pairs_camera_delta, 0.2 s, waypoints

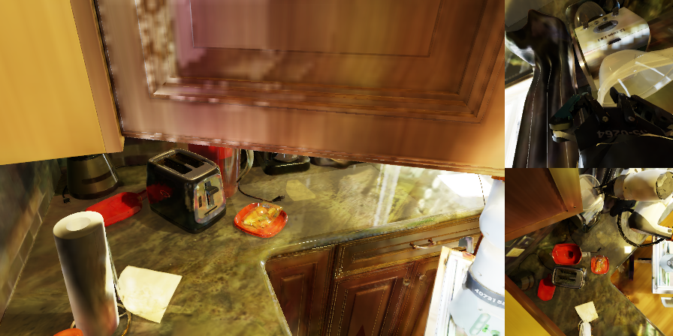R 203 -380 1218, -18 35 92, -97 -23 -10, 49. Camera 678, 0 -88 -48

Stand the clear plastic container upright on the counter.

position x=+1 y=+4 z=-5 rotation rx=+1.5 ry=-0.2 rz=-0.5 grip=-41
